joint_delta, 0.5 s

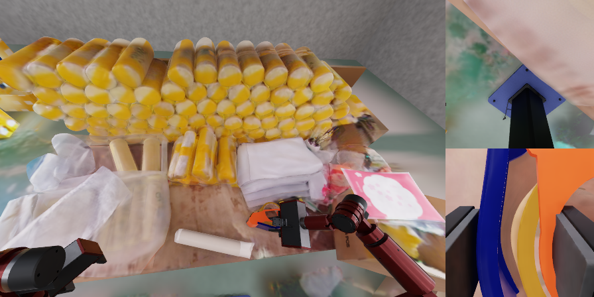R joints 151 -84 41 50 -122 76 -50, 490 -194 54, 17 38 -91, 97 -20 11, 31. L joints -117 -104 93 -111 16 139 -41, 378 432 121, 0 -1 -100, 68 -73 1, 78. Camera 361 65 740, 61 -9 -79, -6 -100 6

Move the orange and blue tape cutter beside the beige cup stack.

R512501502507503515508491 L500500500500500500500499
